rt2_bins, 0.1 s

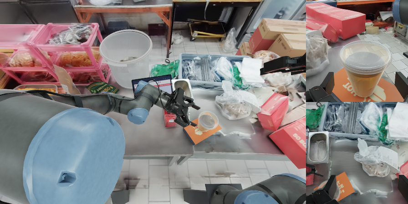R 372 -374 424, 50 -1 -87, -2 -100 0, 88. L 352 -201 145, -32 -88 -34, -94 34 0, 88. Camera 74 6 744, 52 1 -85, -1 -100 -2

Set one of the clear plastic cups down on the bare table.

0 128 128 128 128 128 128 0 126 125 125 128 128 128 0
